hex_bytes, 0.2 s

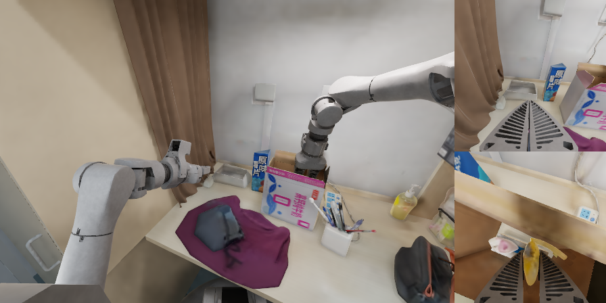R 308 474 615, 2 98 18, 99 0 -13, 31. L -76 385 599, 41 45 79, 91 -12 -40, 0. Base. Camera 647, 0 46 89, 100 0 0

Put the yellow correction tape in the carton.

7E37C28C08148017F6D4C800800800800800800FFF800800800
